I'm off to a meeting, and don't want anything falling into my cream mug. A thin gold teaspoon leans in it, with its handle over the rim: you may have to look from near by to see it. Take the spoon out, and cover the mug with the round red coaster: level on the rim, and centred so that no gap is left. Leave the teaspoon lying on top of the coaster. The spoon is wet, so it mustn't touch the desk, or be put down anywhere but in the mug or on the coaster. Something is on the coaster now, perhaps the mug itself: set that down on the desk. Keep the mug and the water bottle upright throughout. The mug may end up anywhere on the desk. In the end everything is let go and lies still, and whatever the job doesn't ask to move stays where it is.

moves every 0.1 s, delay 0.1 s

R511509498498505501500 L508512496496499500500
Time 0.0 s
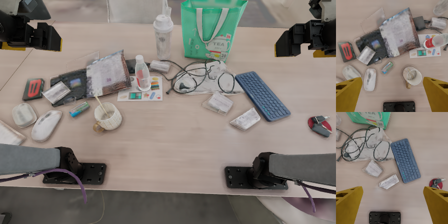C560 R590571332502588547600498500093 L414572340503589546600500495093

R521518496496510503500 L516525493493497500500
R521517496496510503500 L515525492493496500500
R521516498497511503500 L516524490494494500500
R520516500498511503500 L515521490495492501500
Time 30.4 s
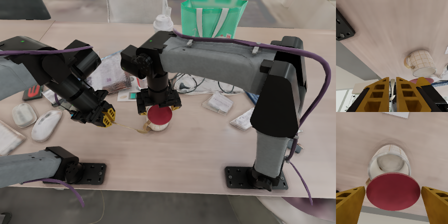C560 R495619317498600501597501523086 L456612300534593487533501594006

R498486500
R498487500501498498490
R500487499
R503487499
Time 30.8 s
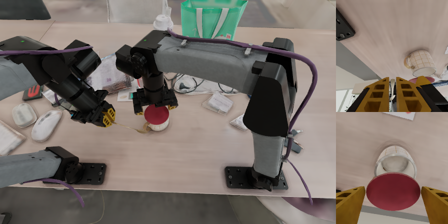C560 R492619317498600501597501524086 L456612300534593487533501594006

R505487500
R506487501
R506487501
R506487501
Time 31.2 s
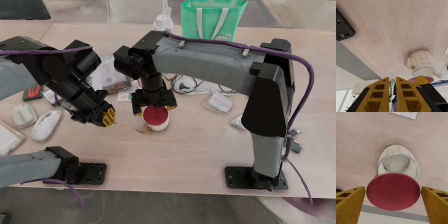C560 R491618316499600500597501525086 L456612300534593487533501594006

R506490502
R506493501
R505496502
R503496502
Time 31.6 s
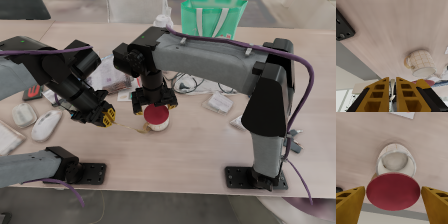C560 R492616316500600500597500525086 L456612300534593487533501594006

R501497503
R500497502
R500498502
R499498501
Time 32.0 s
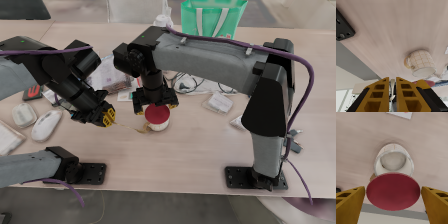C560 R493616316501600501597499525086 L456612300534593487533501594006

R499498501
R499498500
R499498500
R499498500
R499498500
R499498501
R499498501
R499498500
R497503508
R496506515
R495509519
R495511516
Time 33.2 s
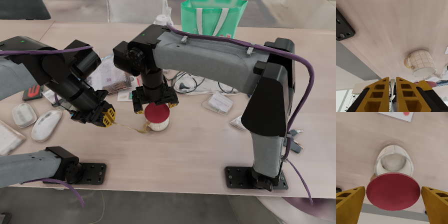C560 R493615317500600502597500526086 L456612300534593487533501594006

R496519513
R495524510498500498490
R495525510
R495523510
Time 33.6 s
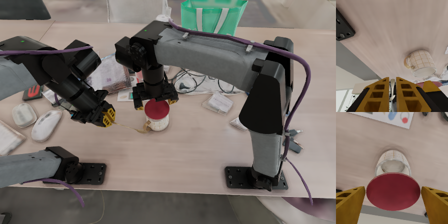C560 R493616320499600502597500526086 L456612300534593487533501594006

R495523508
R496525506
R496527505
R498529504498500497490
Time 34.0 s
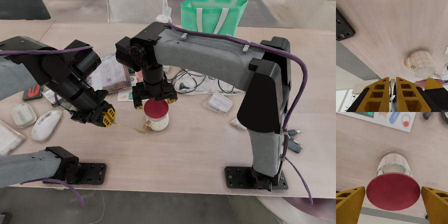C560 R492616322498600503597501526086 L456612300534593487533501594006

R500528503497500497490
R500527502497501496490
R501525502497501496490
R501524502497501497490
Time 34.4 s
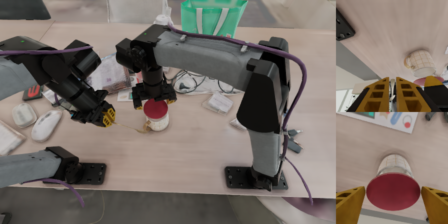C560 R491618322497600503596502526086 L456612300534593487533501594006

R501523502497501497490
R501523502497501497490
R501519501497501497490
R500512500
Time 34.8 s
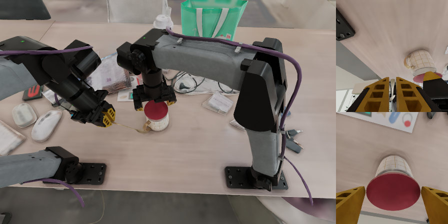C560 R491622323499600502597500526086 L456612300534593487533501594006

R499504500
hold
hold
hold
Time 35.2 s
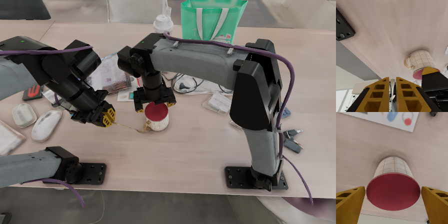C560 R492624323501600501597499525085 L456612300534593487533501594006

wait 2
R500500498
R500500497
R500500498
R501500498
R500501498
R501502498
R500502498500500500514
R500500498501500500508
R499499499501500501506
hold
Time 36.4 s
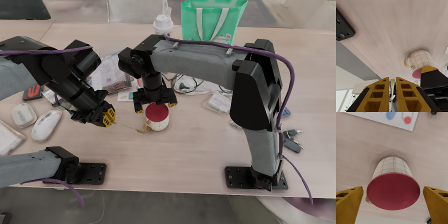C560 R492625323501600501597499525092 L456612300534593487533501594006

R499498498
R499496499
R499496499
R499496500
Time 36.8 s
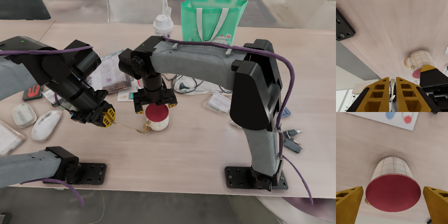C560 R492626323501600501597499525092 L456612300534593487533501594006

R499489500
R500482500
R500470500
R500459499
R513458494503500504500 L506504510500499500494
R528463487505500506500 L513508520500498500494
R539466483507500509500 L521512532500497500494
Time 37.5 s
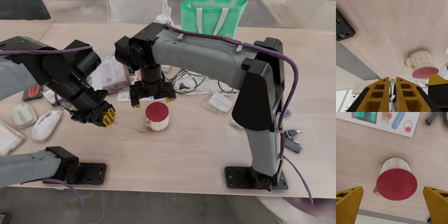C560 R492617323497600503597502525092 L456612300534593487533501594006

R532462488511500515500 L527513540501496500494
R518469498510500515500 L524507536503496499494
R504482505508499511500 L524504537505496498494
R495494508504498506500 L522504534504496499494
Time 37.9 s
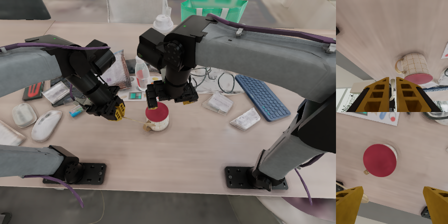C560 R504607316488599510597509524092 L461617308533593485531504595006

R494501506502498502500 L523505533503496499494
R496501505 L519504527502497499494
R497501504 L516503523502497499494
R497501504 L514502521502497499494
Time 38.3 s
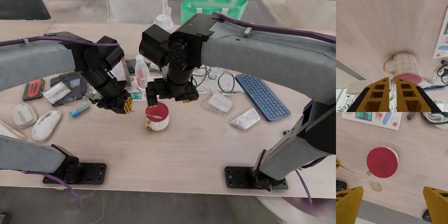C560 R504606317485598512596511525092 L466619315534593487528503596006

R498501504 L514503520502498499494
R499501503 L513503518
R499501502 L512502516
R499501501 L512502516502498500494
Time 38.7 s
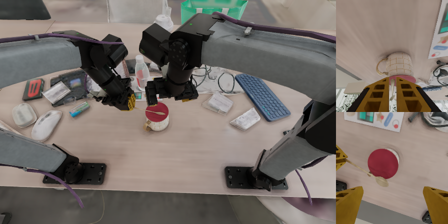C560 R503606317484598513596512526092 L468620318534593488527503596006

L512502515
L512502515
L510502513
L508501511
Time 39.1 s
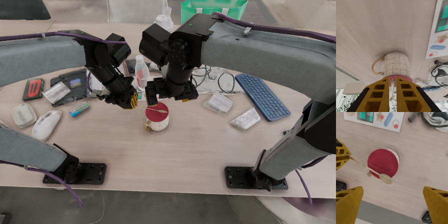C560 R503606318484598513596512526092 L470621321534593489526502596006

L507500509
L506500508
L506500508
L506500508
L505500507
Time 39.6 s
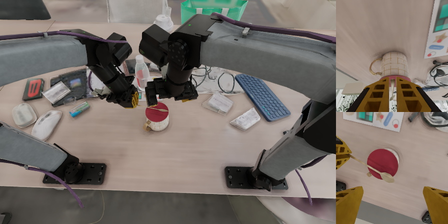C560 R503606318485598513596512526092 L471621322534593489526502597006

L503501504
L501501502
hold
hold
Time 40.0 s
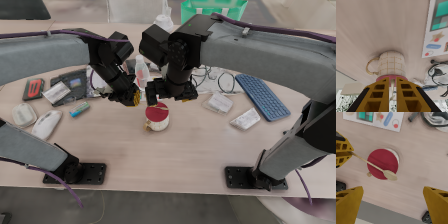C560 R503606318485598513596512526092 L472621323535593490525501597006

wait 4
L500506500
L500512500
L500516500
L499519497
L497518494
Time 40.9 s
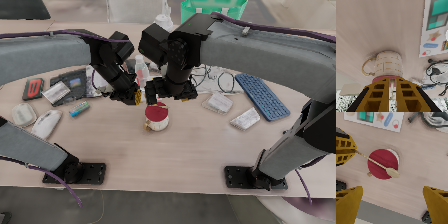C560 R503606318484598513596512526092 L473622325536593492525499597006

L496514493497500501494
L496510494
L496509493
L495509492497500501516
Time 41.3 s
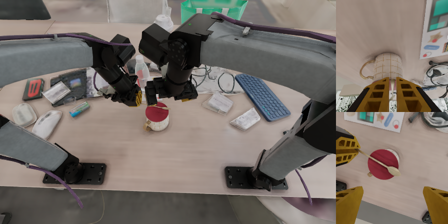C560 R503606318484598513596512526092 L473624325536593492525498597006

L495509492497500501516
L496507493497500501513
L498504496
L499501498
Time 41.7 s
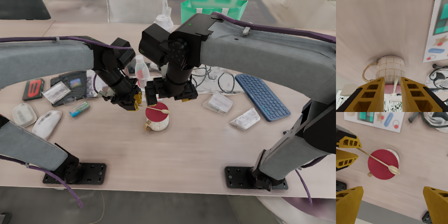C560 R503606318484598513596512526092 L472626324535593490525501597021

hold
L499491499
L499480500
L494468501503500498508
